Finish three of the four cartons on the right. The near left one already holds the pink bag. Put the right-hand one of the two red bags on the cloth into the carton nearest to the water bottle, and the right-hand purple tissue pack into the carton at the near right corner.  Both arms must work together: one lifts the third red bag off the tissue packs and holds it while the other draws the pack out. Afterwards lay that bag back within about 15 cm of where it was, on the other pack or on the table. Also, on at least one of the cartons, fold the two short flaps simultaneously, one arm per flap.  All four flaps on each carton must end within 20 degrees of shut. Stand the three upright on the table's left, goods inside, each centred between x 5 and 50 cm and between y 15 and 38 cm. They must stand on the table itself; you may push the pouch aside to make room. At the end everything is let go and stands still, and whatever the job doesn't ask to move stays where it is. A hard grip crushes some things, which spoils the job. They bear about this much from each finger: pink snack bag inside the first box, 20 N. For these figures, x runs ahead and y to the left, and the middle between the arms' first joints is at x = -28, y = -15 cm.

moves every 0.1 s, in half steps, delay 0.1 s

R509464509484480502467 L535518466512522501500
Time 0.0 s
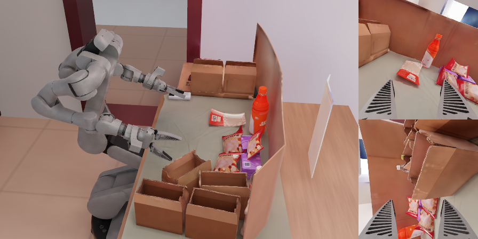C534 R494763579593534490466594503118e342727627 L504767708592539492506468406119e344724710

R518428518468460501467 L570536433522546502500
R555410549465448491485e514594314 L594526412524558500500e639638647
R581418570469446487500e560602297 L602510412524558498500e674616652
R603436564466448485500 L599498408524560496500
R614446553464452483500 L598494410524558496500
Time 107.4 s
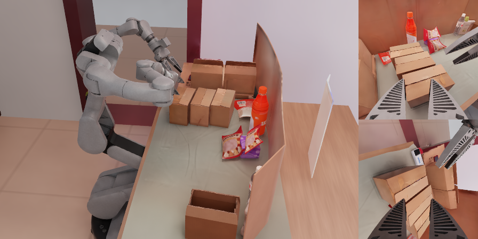C534 R498749702541567562537426557069e479693571 L492748741561568461445501416070e361704765

R487456471500500498540 L474466519498500502540e479464490
R501486490500500498530 L493496507498500502527e490476497
R502498500500500500514 L498504504500498500511
R502500500500500500505 L500502504
hold
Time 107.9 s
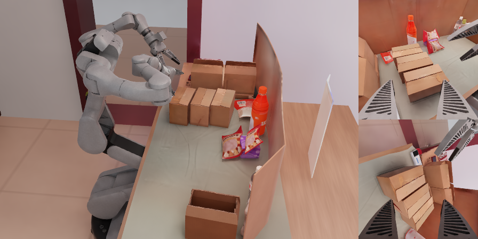C534 R496741697541567561537426557118e478689567 L487742744561569460445500416118e357698763

hold
hold
hold
hold
hold
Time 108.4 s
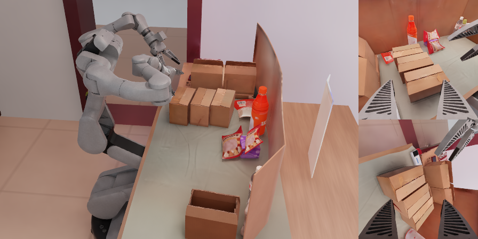C534 R496741697541567561536426557119e478689567 L487742744561568461446500416118e357699763

hold
hold
hold
hold
hold
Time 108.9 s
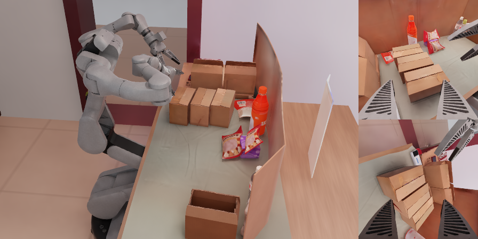C534 R496741697541567561536426557119e478689567 L487742744561568461446500416118e357699763

hold
hold
hold
hold
hold
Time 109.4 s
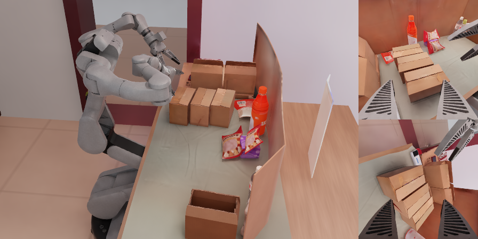C534 R496741697541567561536426557119e478689567 L487742744561568461446500416118e357699763

done
